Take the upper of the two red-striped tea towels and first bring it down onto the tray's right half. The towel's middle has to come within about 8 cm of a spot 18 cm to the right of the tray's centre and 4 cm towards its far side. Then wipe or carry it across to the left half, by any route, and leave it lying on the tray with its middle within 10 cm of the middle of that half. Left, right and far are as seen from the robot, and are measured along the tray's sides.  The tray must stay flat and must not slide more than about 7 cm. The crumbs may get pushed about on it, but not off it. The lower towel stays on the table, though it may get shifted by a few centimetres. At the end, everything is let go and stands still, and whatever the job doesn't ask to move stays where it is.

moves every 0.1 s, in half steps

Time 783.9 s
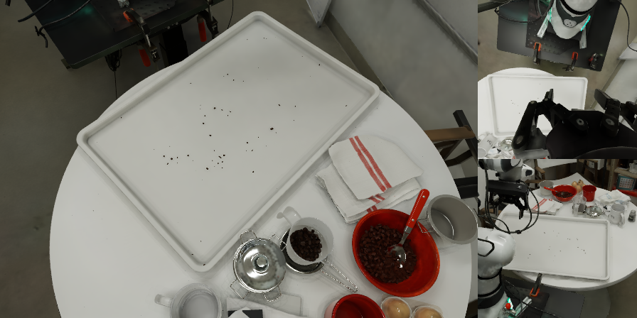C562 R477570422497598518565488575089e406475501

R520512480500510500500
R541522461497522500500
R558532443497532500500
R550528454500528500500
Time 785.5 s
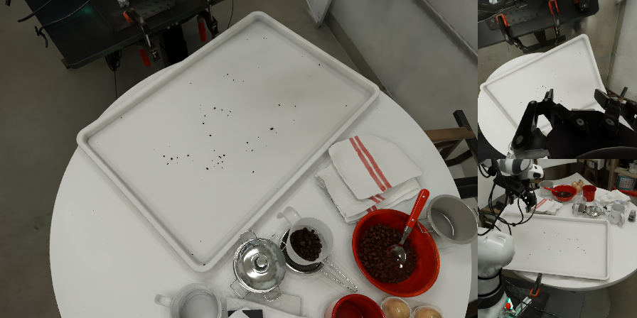C562 R503585396507599511593489535089e433463472

R557534446502530499500
R561536441500534497500
R568538433499538498500
R554530448500530500500
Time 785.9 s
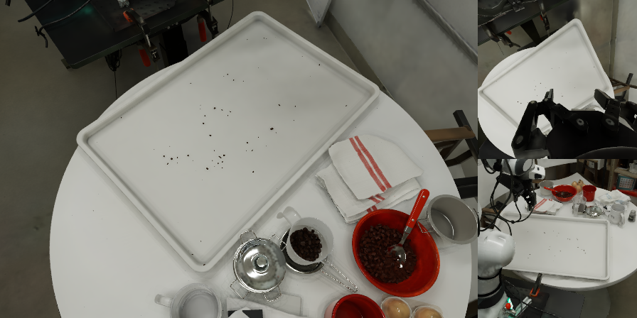C562 R511591388510599508597489520089e442464462

R556534447502530499500
R560536444500534497500
R569540435498538497500
R555534450500530497500
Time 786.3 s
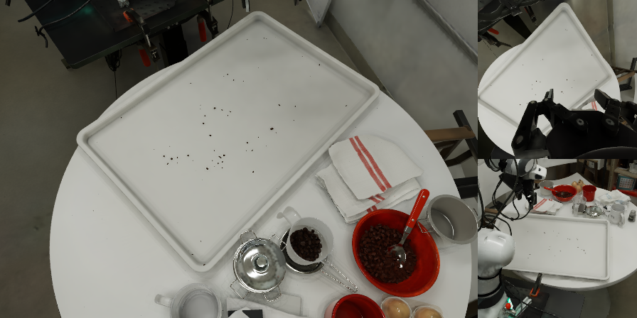C562 R519596381511599505599489505089e449466454

R557538449500530497500
R560540444500532497500
R570542437499538498500
R558534450500530497500
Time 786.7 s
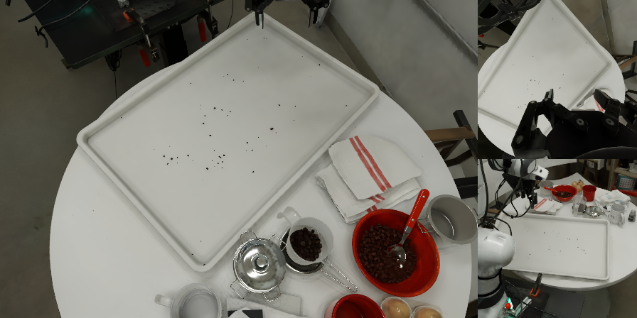C562 R526601373513599503599488491089e455470447

R561538451499530498500
R563542447499532498500
R570546439499536498500
R555538453499528498500
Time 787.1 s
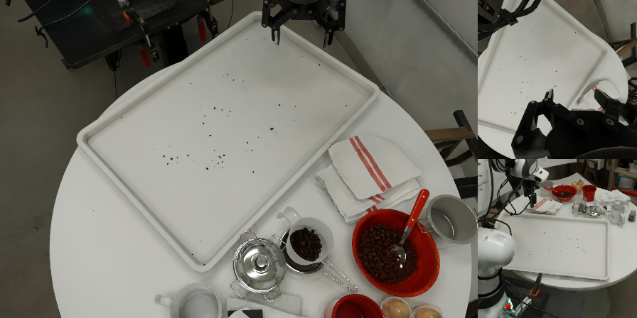C562 R533605367514599501597486478089e461474441

R556542447497528500500
R555546443497532500500
R562548435496536501500
R548540447497528502500
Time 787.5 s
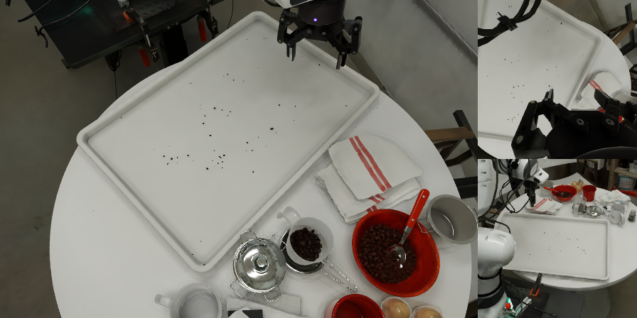C562 R540611361515599498592485464089e468479435

R552544445497528502500
R554548441496532501500
R559552432496536501500
R547544446496528501500
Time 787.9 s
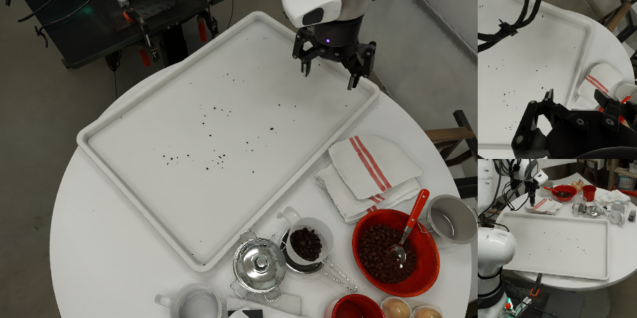C562 R548617353515599495585484450089e476487430

R550548444496528501500
R554552441496530501500
R560556436496536501500
R550546449496528501500
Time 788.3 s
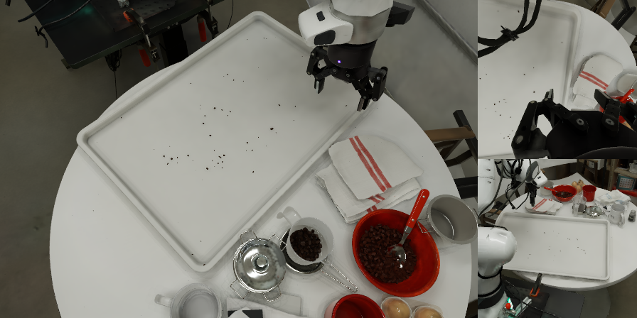C562 R554623347515599492578483440089e482494427

R551552451496528501500
R554556448496532501500
R556558444496534501500
R547550453497528500500
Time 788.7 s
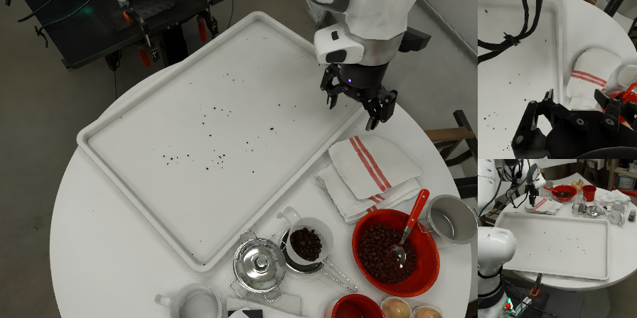C562 R562631340513598487567481429089e489505424

R543550461498526501500
R537544466500524500500
R533538471501522502500
R528534477501520502500
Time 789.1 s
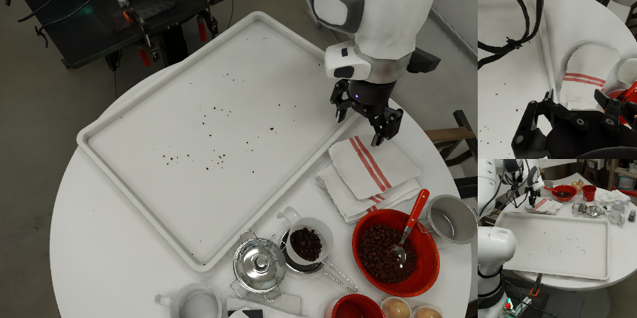C562 R567637336512598484560480423089e493514422

R523530481501516502500
R519524486503514500500
R516522488503514500500
R515518489504512502500
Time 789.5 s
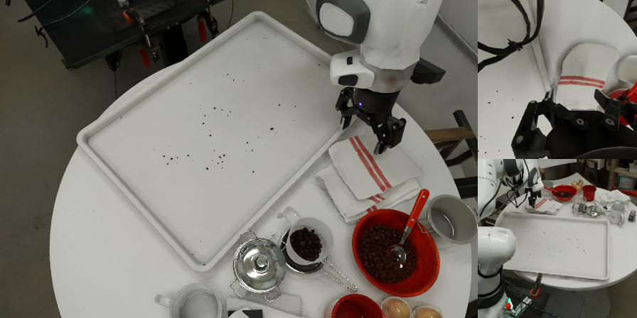C562 R569640333512598483556479420089e495519422

R513518491502512503500
R514518492502512503500
R511516495504510502500
R506512498504508502500
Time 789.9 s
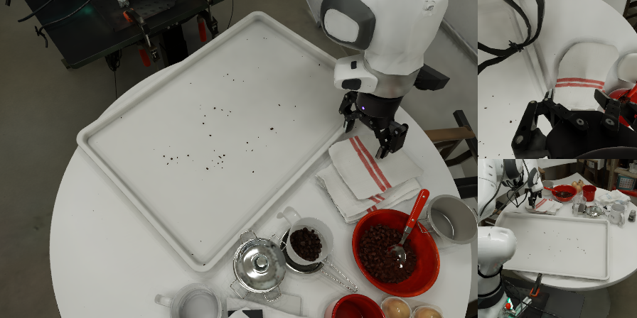C562 R571642332511598482553479418089e496522421

R503508500504506502500
R500504500504506502500
hold
R500502503
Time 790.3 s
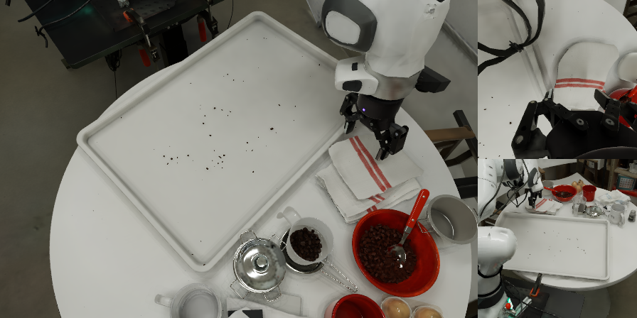C562 R571642332511598482552479417089e496523421

hold
R501504502
hold
hold
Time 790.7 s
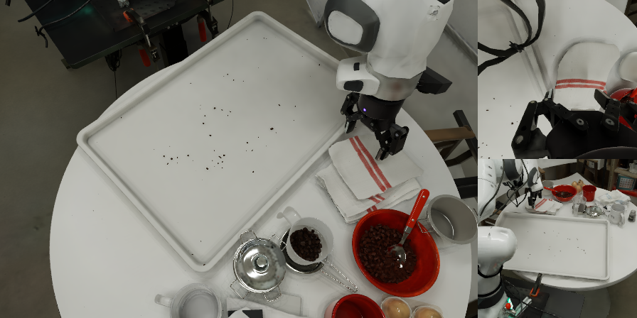C562 R571643332510598484551481416089e497524422

hold
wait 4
R506504501500498500500
R510508500500496500500
R510508500
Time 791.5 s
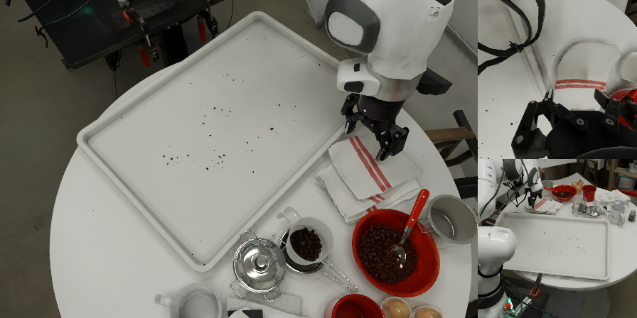C562 R572643332510598483551481416089e497525421

R514514499499494498500
R519518499499494498500
R516516498500494500500
R518518497500492500500
